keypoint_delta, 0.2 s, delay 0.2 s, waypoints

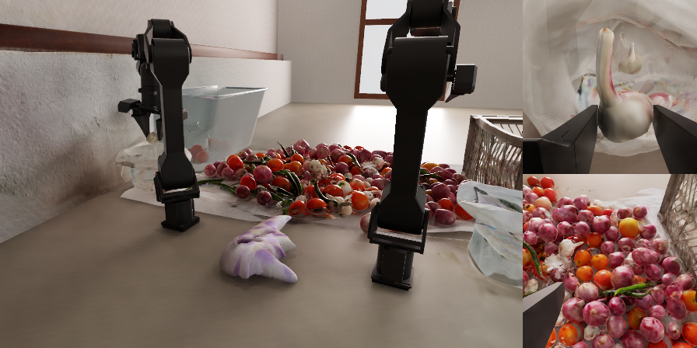R 388 75 835, 36 63 68, 89 -1 -46, 86. L -310 195 975, -10 99 12, 96 13 -26, 31. Camera 354, 0 30 95, 100 0 0

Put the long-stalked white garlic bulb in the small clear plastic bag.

R500500500 L493572503492499496507501491
